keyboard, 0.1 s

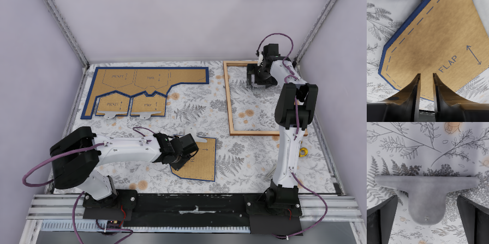R 349 830 673, 2 89 46, 100 0 -3, 87. L -19 821 279, 8 94 34, 71 -29 64, 15. Camera 855, -2 87 49, 100 2 0

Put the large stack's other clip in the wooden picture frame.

R> r9 s2
